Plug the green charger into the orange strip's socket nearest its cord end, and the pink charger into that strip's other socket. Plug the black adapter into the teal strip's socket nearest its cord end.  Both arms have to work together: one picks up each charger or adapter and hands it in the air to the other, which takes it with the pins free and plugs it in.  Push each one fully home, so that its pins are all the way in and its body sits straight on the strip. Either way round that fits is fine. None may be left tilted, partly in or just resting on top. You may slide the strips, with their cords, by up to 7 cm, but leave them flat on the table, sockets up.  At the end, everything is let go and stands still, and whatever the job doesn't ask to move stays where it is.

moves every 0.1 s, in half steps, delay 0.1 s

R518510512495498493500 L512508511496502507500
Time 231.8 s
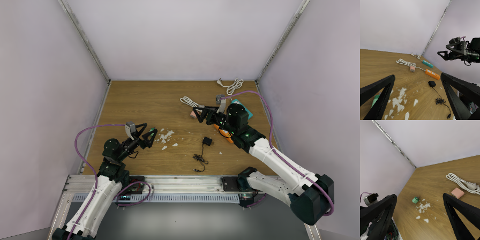C560 R523643351431524568567558547087 L467659332568499573565454439086

R536522524491496484500 L526518520493502513500
R557532541487494475500 L540524533489502522500
R562530546486490470500 L546510541495502525500
R551516538489484473500 L539478545507500524500
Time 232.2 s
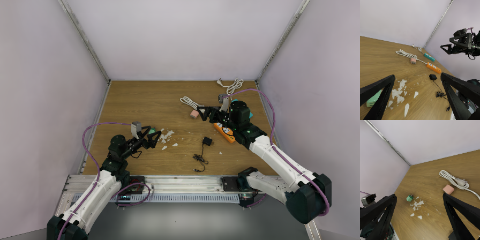C560 R531649356435534568572556540087 L471669334570515570566450444086

R551518531488480471500 L538466553514498521500
R551524529486478470500 L540468554514500521500
R549522529486480470500 L540472552514500521500
R553526530486480470500 L544474552512502521500
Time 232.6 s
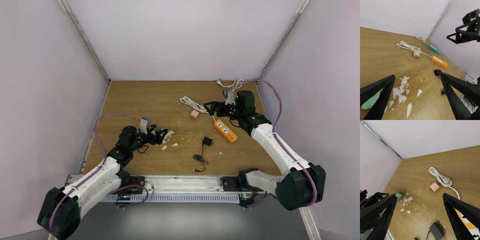C560 R542655365440550562579548538087 L479675340568533566573456447086

R553530528486478470500 L546476553511502523500
R551528527486480472500 L544478552510504521500
R555530528486480470500 L546484553505504524500
R555532528484480470500 L544494550501504525500
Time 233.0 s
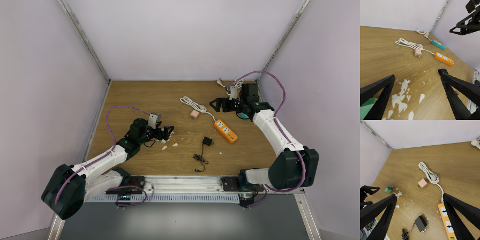C560 R550660370444563555583541538087 L485676345566541564576463446086

R554528526486480472500 L543498546499504524500
R559532529484482472500 L546504545498504526500
R564538528484484470500 L544508544496504528500
R562534528484486470500 L542508542496504526500
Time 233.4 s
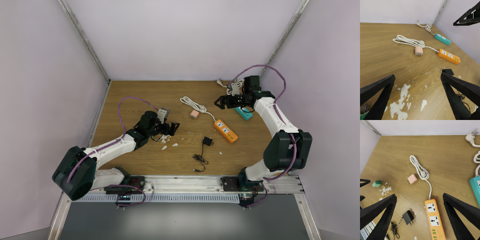C560 R558666376450574545585534540087 L492680351561552560578469446086

R565538530482486468500 L544508544494506527500
R567540531483486466500 L544512544494506529500
R565538528482488468500 L542510542494506527500
R570544525481488465500 L545514540492506527500
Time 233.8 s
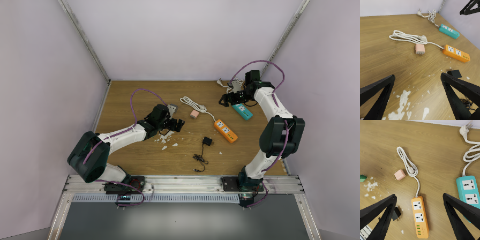C560 R568674384460584535587523543087 L500684359554564554581477446086

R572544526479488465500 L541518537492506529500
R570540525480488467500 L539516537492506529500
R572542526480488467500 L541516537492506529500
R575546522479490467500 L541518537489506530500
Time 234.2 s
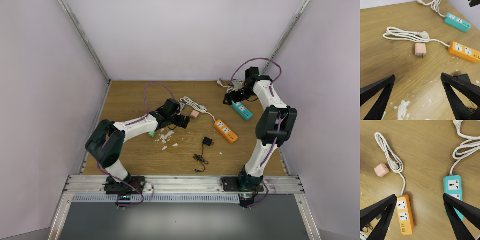C560 R578682390472592527588514545087 L507689364547574548582484445086

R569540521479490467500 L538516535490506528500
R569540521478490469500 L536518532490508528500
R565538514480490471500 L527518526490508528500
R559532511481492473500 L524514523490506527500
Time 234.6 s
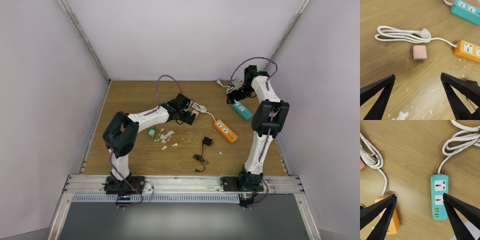C560 R585688396483597520588506547087 L513693370540581543583489445086

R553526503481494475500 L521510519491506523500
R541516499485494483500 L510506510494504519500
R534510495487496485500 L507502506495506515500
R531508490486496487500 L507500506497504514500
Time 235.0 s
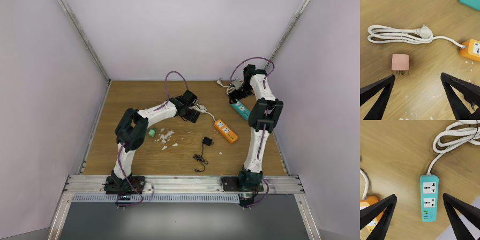C560 R591693400492599515587500550087 L517696373532586539583494444086

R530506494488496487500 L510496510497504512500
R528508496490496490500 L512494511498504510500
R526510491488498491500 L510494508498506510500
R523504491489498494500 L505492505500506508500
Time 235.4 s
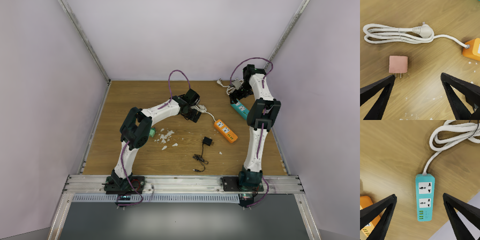C560 R594695401496599512586497551087 L518697374529589536583496444086

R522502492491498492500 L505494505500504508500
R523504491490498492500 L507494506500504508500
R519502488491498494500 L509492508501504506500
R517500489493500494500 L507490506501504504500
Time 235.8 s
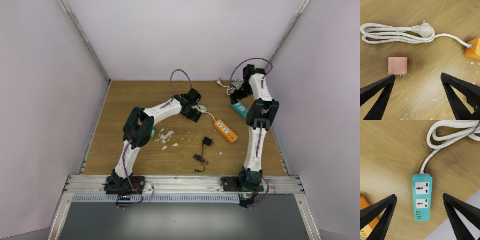C560 R596696402499599510585496552087 L519698375527590534582497443086

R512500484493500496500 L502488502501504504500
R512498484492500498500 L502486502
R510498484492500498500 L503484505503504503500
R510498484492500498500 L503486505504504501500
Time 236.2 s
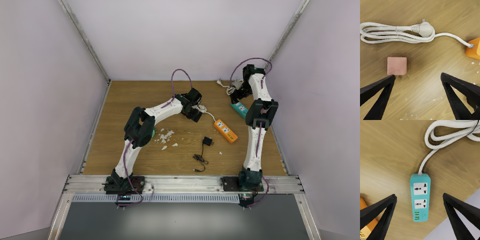C560 R596697402500600510585495552087 L519698375526591534582498443086

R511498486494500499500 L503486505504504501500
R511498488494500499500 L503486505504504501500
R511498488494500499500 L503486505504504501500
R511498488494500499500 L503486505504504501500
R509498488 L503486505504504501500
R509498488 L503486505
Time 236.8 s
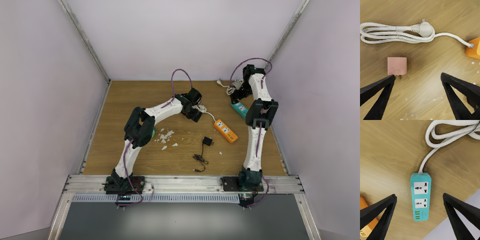C560 R596697402500600509585496552087 L519698375526591534582498443086

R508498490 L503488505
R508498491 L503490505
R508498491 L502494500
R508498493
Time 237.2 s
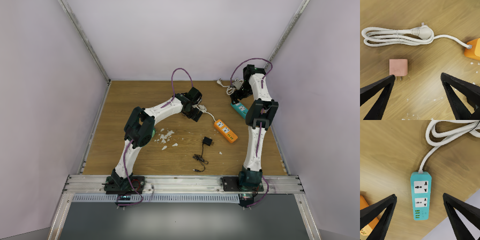C560 R597697402500600508585496552087 L519697376526590535581499442086

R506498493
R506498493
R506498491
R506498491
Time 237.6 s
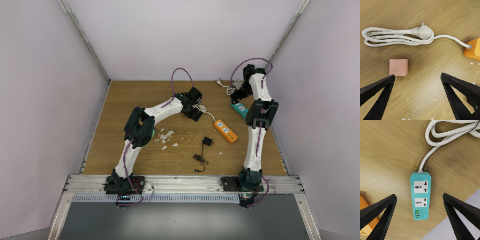C560 R597697401500600508585496552087 L519697375526590535581499442086

R506498491
R506498491
R506498491
R506498493
R506498493
R505498495
R505498495
R505498495
R504508499500500498491 L489498504
R503518503502500498491 L478498506
R503536505502500498494 L463498508
R504538509507500497500 L453496508
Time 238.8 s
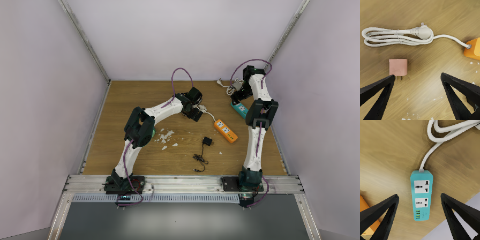C560 R597700400499600506585497552078 L519697375526590534581499442086

R505520515509500496500 L453496508
R504510517511500496500 L456482515
R506496522513500497500 L466468515506502493500
R502502517511500498500 L473466511508504491500
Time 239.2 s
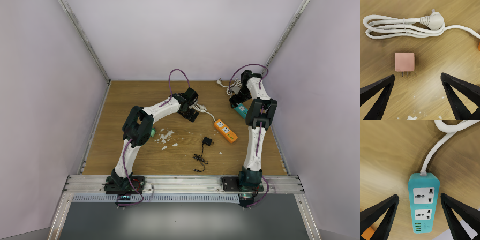C560 R597707401500600505585497552078 L513700376522592532582501442086

R502502511509500498500 L476468509506504491500
R502498509507500497500 L480474506506502493500
R502498509506500499500 L482478508504502493500
R502496509506500499500 L480480506504502493500
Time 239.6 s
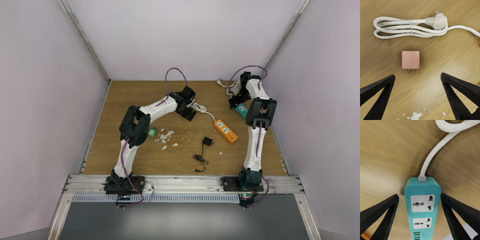C560 R597710401500600507585496552078 L510699377522592533581501442086

R503500507 L480480506504502493500
R501502504 L480478506504502493500
R502502502 L484474507506502491500
L490474506506502491500
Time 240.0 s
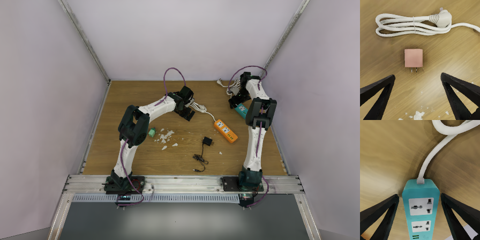C560 R597710402500600508585496552078 L508699377522592533581501442086

L493476505506502491500
L495476505504502491500
L495478503504502493500
R500496500 L495478503504500493500
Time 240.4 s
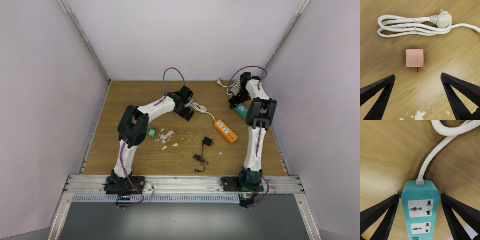C560 R597711403500600508585495552078 L507699378522592533581501442086

R500492502 L493478503504500493500
R500490502 L493478503504500493500
R502490502 L493478503504500493500
R502490502 L493478503504500493500
R500490502 L493478503504500493500
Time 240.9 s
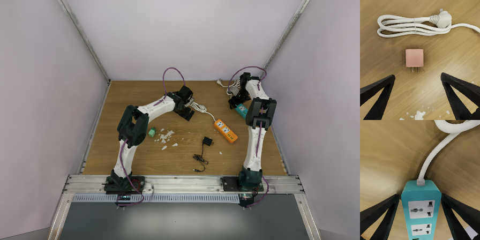C560 R597712402500600508585496552078 L507699377523592533581501441086

R502490502 L495478503504500493500
R500490502 L499484506503500495500
R502490502 L501494504
R500490502 L502506500
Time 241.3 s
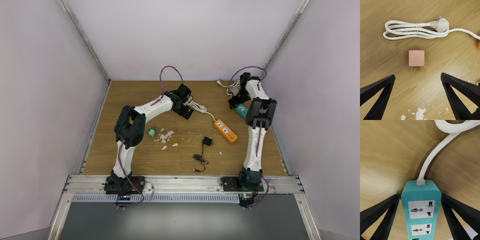C560 R597712402500600508585496552078 L506695378525590535581500442086

R502490502 L502510498
R502490502 L500510498
R500490502 L500510498
R500490502 L500510498
R502490502 L500510498
R502490502 L500510498
R502490502 L500510498
R502490502 L500510498
R502490502 L500510498
R500490502 L500510498
R502490502 L500510498
R500490502502500498461 L500508498
R500492502502500498461 L500508498
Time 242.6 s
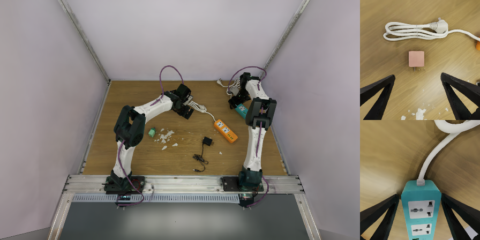C560 R597712402500600508585496552066 L506695378526590535581500442086

R500490502502500498474 L500508498
R500490502502500498490 L500508498
R500490502502500498490 L500508498
R500490502502500498490 L500508498
R500490502 L500508498
R500490502 L500508498
R500490492 L500506498
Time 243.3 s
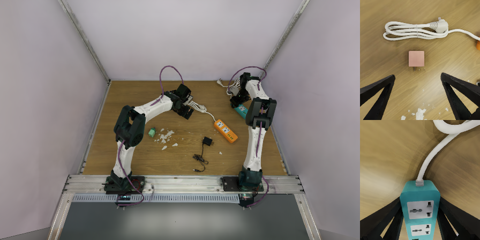C560 R598712402500600508585495552050 L506695378526590535581500442086

R498490483 L500506500
R496492472 L502506500
R494490470 L502506500
R494490470 L502506500
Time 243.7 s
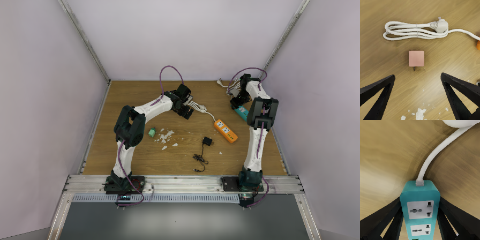C560 R597712399501600508585495552050 L506695378526590535581500442086

R496490472 L500506500
R497490485 L502506500
R496490489 L502506500
R498490491 L500506500
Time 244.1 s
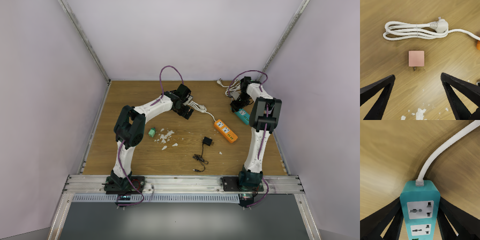C560 R596712394500600508585496552050 L506695378526590535581500442086

R497490487 L502506500
R496490489 L502506500
R496490489 L500506500
R496490491 L500506500
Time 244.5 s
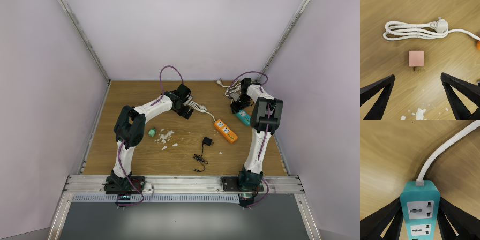C560 R596712391501600508585495552050 L506695378526590535581500442086

R496490491 L502506500
R497490495 L502506500
R496490499 L502506500
R498490502 L502506500
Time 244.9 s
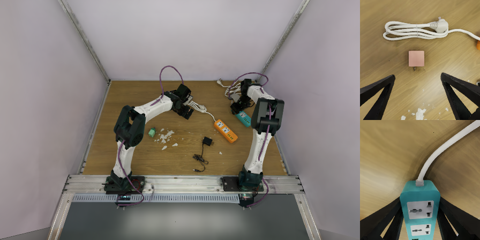C560 R596712389501600508585495552050 L506695378526590535581500442086

R497490503 L502506500
R497490503 L500504500
R497490503
R497490503
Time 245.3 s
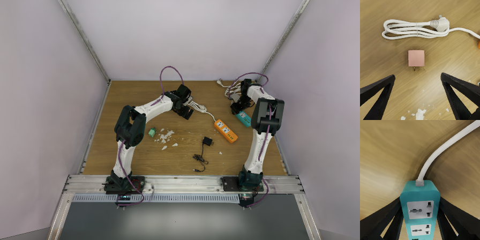C560 R596711389501600508585495552050 L506696378525590534581500442086

R497490503
R497490503
R497490503
R497490503
R497490503
R497490503
R498492502
R500494502
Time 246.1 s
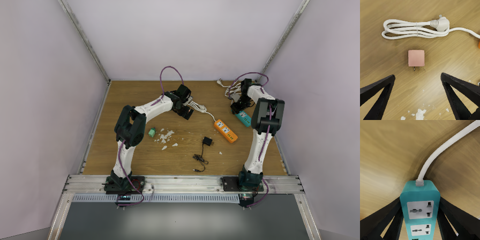C560 R596711390501600509585494552050 L506696378525590534581500442086

R502496502
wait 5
R499498504
R499498504
hold
hold
hold
R502500502500500500528 L503506505
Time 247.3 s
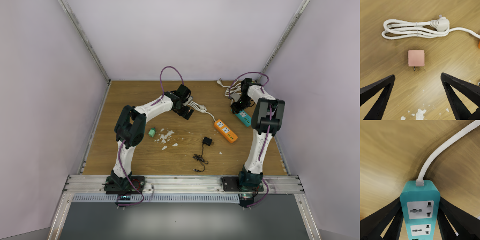C560 R596710390501600510585494552050 L506696378525590534581500442086

R502500502500500500528 L504514509
R500502500500500500523 L507526516
R499506496 L511540523
R498492491 L514552528
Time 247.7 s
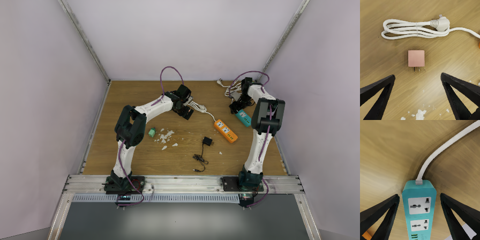C560 R596709391501599511585493552077 L507698379525591534581500442086

R499476487 L514554528
R499462487 L514552528
R499454487 L514544528
R499466485 L513530525
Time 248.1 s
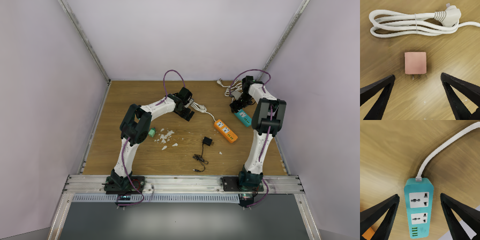C560 R596705391502599512585492552077 L508705381524591533581500441086

R498478481493500503500 L511522523
R496488479491500502500 L508514520
R496490481489500502500 L508512518
R495488485491500502500 L505514515
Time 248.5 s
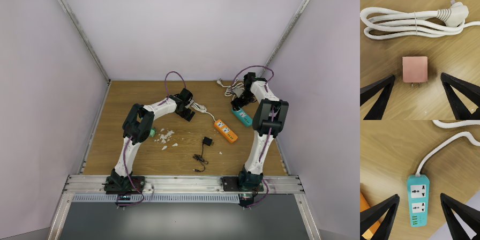C560 R596699391502599513585492552077 L509708382525591534581500441086

R497492487494500501500 L503514513
R497496485494500501500 L502514511
R498498483493500503500 L502514511
R499498485493500503500 L502512511
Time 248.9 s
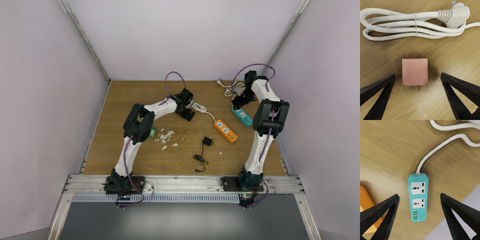C560 R596696390502599512585492552077 L510709383525591534581500441086

R499498487 L502512511
R496498489 L502512511
R496502489 L502510509
R496504491 L502510511
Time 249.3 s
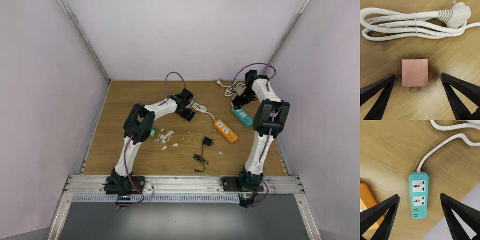C560 R596695390502599512585493552077 L510709383525591534581500441086

R495506493 L500508508
R495508493 L500508508
R496510491 L500510508
R498510491 L500510508
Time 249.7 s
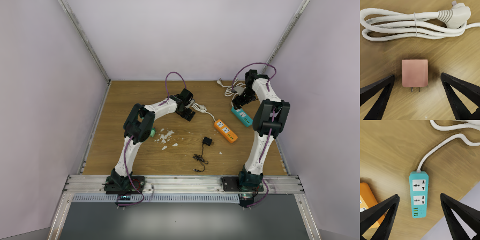C560 R596694390502599512585493552077 L510709383525590534581500441086

R498510491 L500510508
R496510491 L500510508
R496510491 L500510508
R496510491 L500508508
R496510491 L500506508
R496510491 L500504508
R496510491 L499504506
R497510493 L499506506
R497510493 L499506506
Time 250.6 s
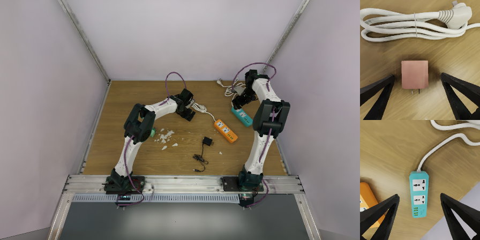C560 R596694389501599511585493552077 L510710384525590534581500441086

R499510494 L499506506
R499510496 L497506505
R499508496 L497504503
R499510496 L499502506
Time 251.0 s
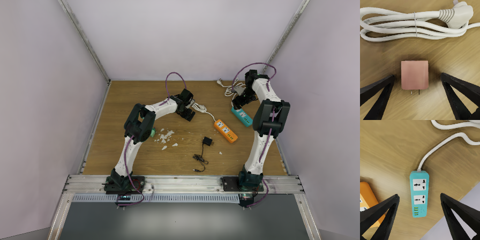C560 R596694389501599511585493552077 L510710384525590534581500441086

R499510496 L499502506
R499510496 L497502503
R499508496 L497502503
R499510496 L497504503
R499510496 L497504503
R499508496 L497504503
R499510496 L497504503500500500460
R499510496 L497504503500500500460
R499510496 L497504503500500500460
R499510496 L497504503500500500483
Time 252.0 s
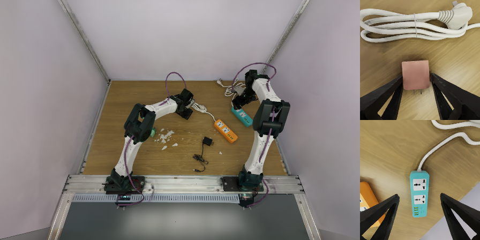C560 R596694389501599511585493552077 L510710384525590535581500441046

R499508496 L497504503500498500487
R499508496 L497504503500498500488
R499508496 L497504503500498500488
R499508496 L497504503
R499508496 L497504503
R482498488497500505481 L498478500
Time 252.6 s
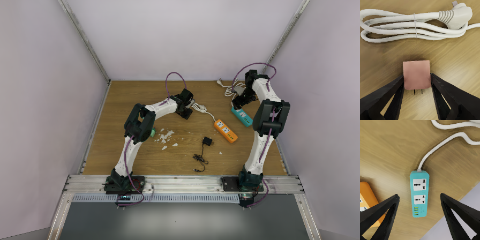C560 R596694389501599511585493552077 L510710384525590535581500441044

R463488480498498510481 L499452496
R441474471499498516487 L501434494508504493490
R423456467500498520500 L502420490517508487490
R423452475502498521500 L501424486519510486490
